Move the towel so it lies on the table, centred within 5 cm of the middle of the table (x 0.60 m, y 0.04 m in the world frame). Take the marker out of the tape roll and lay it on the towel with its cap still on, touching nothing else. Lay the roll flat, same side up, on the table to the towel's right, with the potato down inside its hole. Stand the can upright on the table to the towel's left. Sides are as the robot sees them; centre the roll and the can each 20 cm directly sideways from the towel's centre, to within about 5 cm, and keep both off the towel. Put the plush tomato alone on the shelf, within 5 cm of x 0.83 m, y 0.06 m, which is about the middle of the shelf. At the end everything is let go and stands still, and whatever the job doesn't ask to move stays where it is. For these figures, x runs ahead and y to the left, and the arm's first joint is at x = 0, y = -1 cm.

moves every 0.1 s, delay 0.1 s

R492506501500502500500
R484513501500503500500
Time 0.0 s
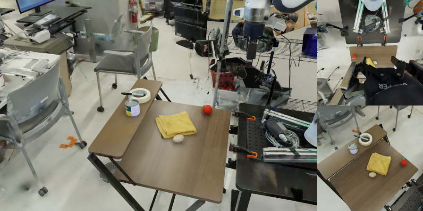C533 R588616494503600498475499403089e699528463

R469527503500507500500
R457538503500511500500
R445551504500516499500
R438559504500520499500
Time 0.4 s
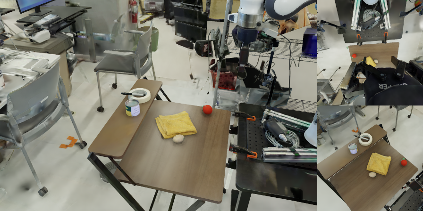C533 R581623495502600499469499405089e691526465

R433564505500524499500
R431567506499526499500
R432569507499528499500
R433570508500530499500
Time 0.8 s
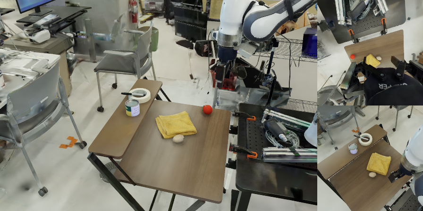C533 R565642495501600499448500414089e669524471

R434571509500530499500
R435572510501530499500
R437573510501528500500
R438575509501527500500
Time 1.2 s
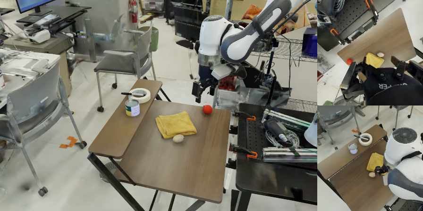C533 R548662497501600498425499434089e644530479

R442574508501524500500
R445572508502522500500
R453565509502518500500
R460558509503514500500
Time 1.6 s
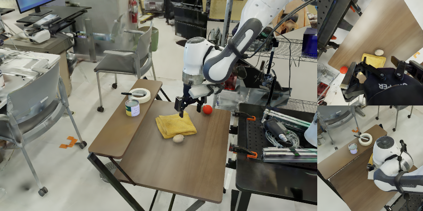C533 R534683497500600498411499454089e623542484

R470545508502510500500
R478535508502507500500
R484520507502504500500
R489509507502503500500
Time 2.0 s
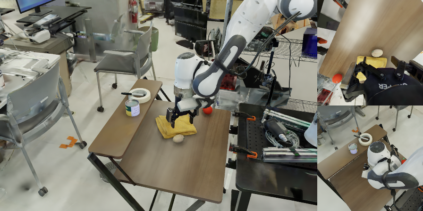C533 R527698498500600498407499463089e612552486

R492502505
R494499505
R496499504
R497500504
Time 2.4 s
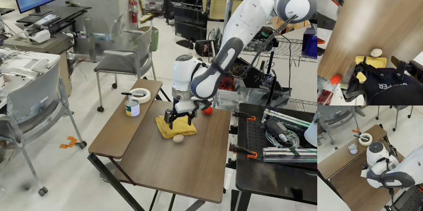C533 R525699498500600498407499464089e611555486

R498500503
R499501502
hold
hold
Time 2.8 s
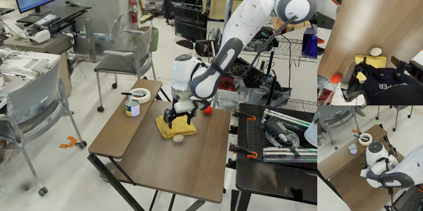C533 R525699499500600499406499465089e610555485

hold
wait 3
R501509499
R501518499
R499532500500501500500
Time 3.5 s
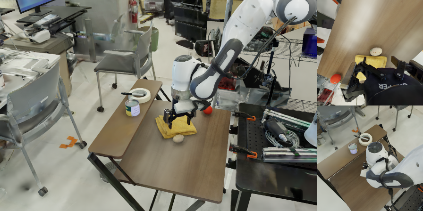C533 R525700499500600500406500465089e610556485

R495543500500502500500
R492544501
R490541501
R489532502
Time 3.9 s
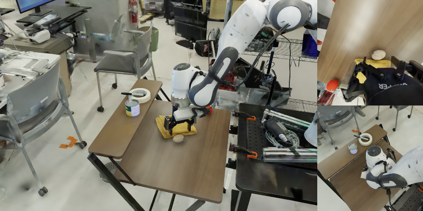C533 R526710499503600499406502466089e606562486

R490523502
R491514501501500503500
R492508501501500503500
R494504500
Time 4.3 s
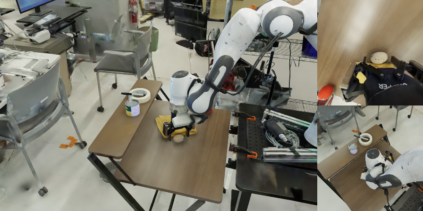C533 R525718499502600499406502466089e602568486

R495502500
R496502500500500502460
R497502501500501502460
R499501500500501502460
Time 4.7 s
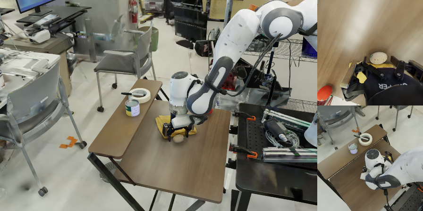C533 R524718499502600500406502466081e602568486

R500500500500500502460
R502499499500500502460
R504498499500500501460
R506497498500500501460
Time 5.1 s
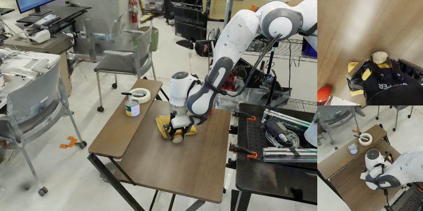C533 R523718500501600500406501466048e602569486

R507497498500500500460
R507497498500500500460
R507497498
R507497498
R507497498
R506497498
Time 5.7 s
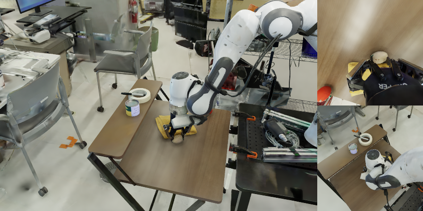C533 R523719500501600500406501466048e602569486

R505496499
R504496499
R502496500
R500497500
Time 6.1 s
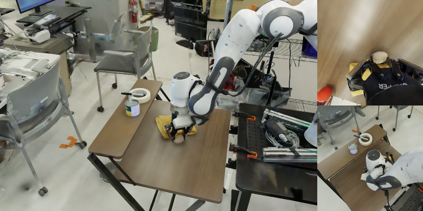C533 R525718499501600500406501466048e602568486

hold
hold
hold
hold
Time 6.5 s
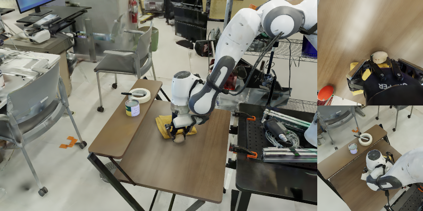C533 R525717499500600500406501466048e603566486

hold
R499490500
R499479500
R508467507
R519459514
R540461529
R558466542
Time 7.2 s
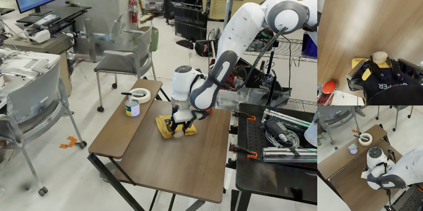C533 R525710502498600501406499467048e606562486

R572477553498499498490
R578486558498498499490
R577497556498498500490
R574505551498497501490
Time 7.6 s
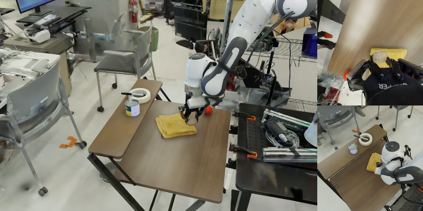C533 R544704519501600501405501469048e615552492

R564513541498497501490
R554518533498497501490
R538522520499498501490
R525524511499498501490
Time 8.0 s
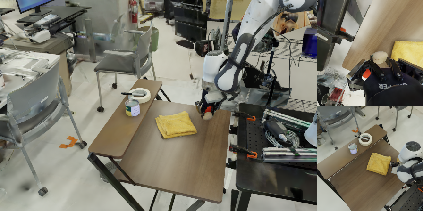C533 R564708533501600501405502468048e621550500

R512524503499497501490
R504524499499497501490
R499521500499497502490
R498517501
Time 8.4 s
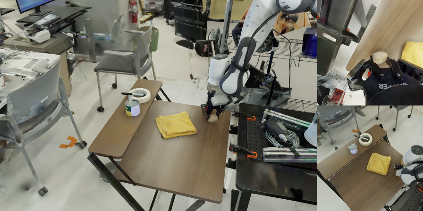C533 R570713534501600501405501468048e620552503

R496512502
R496509502
R495506503
R495505503
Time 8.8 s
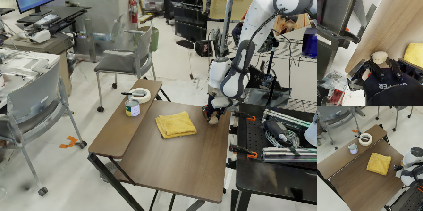C533 R571715534501600501405501468048e619553504

R495505503
R495505503
R495505502
R495505501
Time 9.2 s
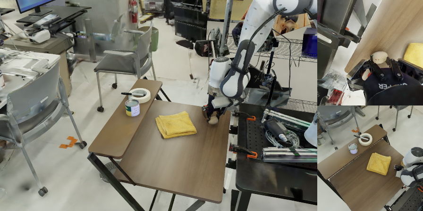C533 R571716534500600501406500467048e619554504

R495504501
R496502500
R498501500
hold
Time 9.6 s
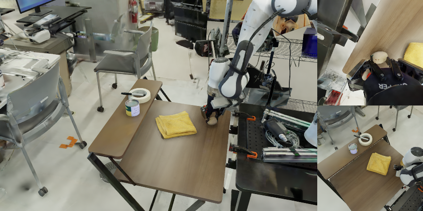C533 R569717534500600500406500466048e619555505

hold
hold
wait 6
R501498500500501499532
R501498500500501499532
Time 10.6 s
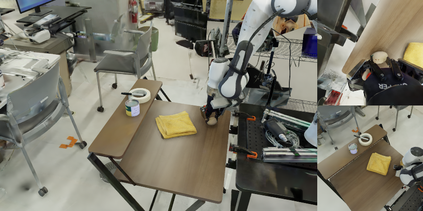C533 R569717534499600500406499466048e619555505

R501498500500501499532
R501498500500500499525
R501498500500500499516
R501498499500500499506
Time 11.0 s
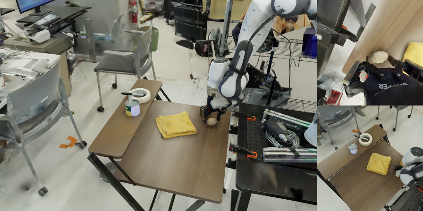C533 R569717534499600500406499466077e619555505

R501487499
R501476500
R497466499500498499500
R494459497500496500500
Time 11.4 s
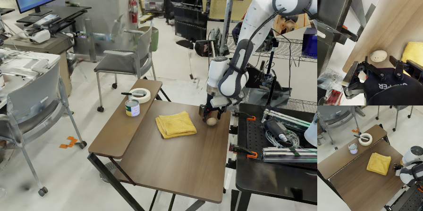C533 R569715535500600500406500466080e620553504

R477456493500488500500
R462455490500480500500
R443457488500470499460
R429460489501462499460
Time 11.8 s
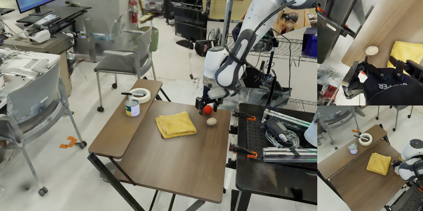C533 R561702533499600499410499456079e624547501

R423468492501459499462
R422475495501459499473
R430486499501466499483
R436496501501472499493
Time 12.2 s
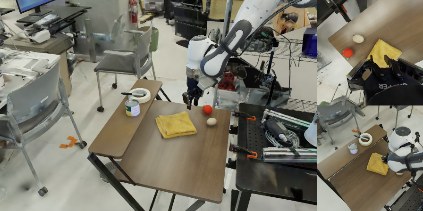C533 R539689528499600499433499426044e623547498

R450509503501480499500
R460516504501485499500
R474518506501490499500
R484516506501494499500
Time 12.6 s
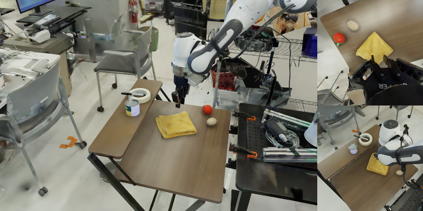C533 R526687527499600499448499415040e618552499

R491512506501496499500
R494509506501497499500
R495507505502497499500
R496506505502497499500
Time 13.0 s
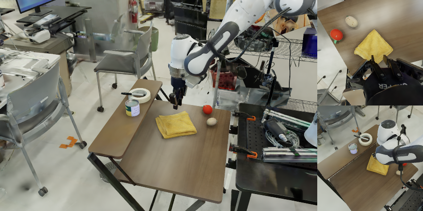C533 R523688527500600499450499414040e616554500

R497506503
R498505502
R498504501
hold
